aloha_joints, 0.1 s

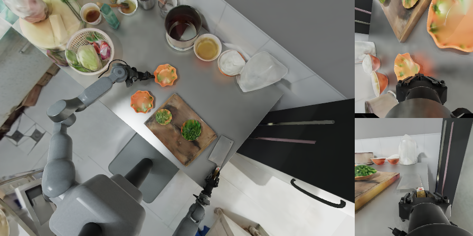R joints 82 -56 -143 92 33 15 -12, 431 -386 17, 94 16 -29, 16 -99 0, 26. L joints 19 -40 23 -60 43 -35 22, 639 340 31, 52 -43 -74, -54 51 -67, 2. Camera 472 6 1230, 4 3 -100, 64 -77 0
[0.337, -0.696, 0.403, -1.042, 0.751, -0.605, 0.389, 0.02, 1.436, -0.973, -2.498, 1.600, 0.582, 0.258, -0.203, 0.30]

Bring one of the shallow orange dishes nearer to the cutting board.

[0.336, -0.690, 0.405, -1.050, 0.742, -0.603, 0.397, 0.00, 1.424, -0.967, -2.479, 1.634, 0.591, 0.251, -0.197, 0.00]
